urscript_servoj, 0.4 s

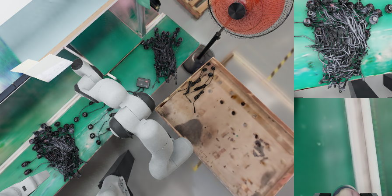R joints 2 45 10 -88 -9 133 -33, 697 -111 230, 0 0 -100, 100 5 0, 27. L joints 11 -37 18 -155 10 120 65, 307 397 453, 4 -3 -100, 0 -100 3, 78. Camera 226 -239 1246, 13 -10 -99, -59 -81 0
servoj([0.0304, 0.7905, 0.1722, -1.5358, -0.1620, 2.3143, -0.5751]) # right
rq_move(168) # right
servoj([0.1893, -0.6449, 0.3195, -2.7065, 0.1744, 2.0991, 1.1364]) # left
rq_move(0) # left

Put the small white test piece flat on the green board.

servoj([-0.0338, 0.9082, 0.1500, -1.3190, -0.1428, 2.2178, -0.6314]) # right
rq_move(180) # right
